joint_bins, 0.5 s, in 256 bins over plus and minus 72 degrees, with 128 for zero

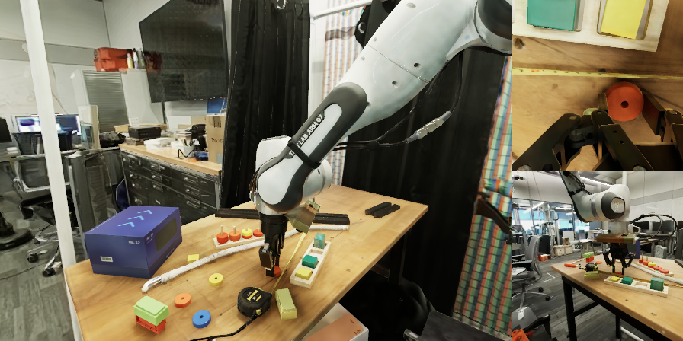R joints 6 8 0 -135 2 144 -20, 513 54 16, 0 0 -100, -41 91 0, 36. Camera 115 474 432, 71 -66 -25, -68 -73 -3

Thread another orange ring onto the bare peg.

128 124 128 131 128 121 124 1
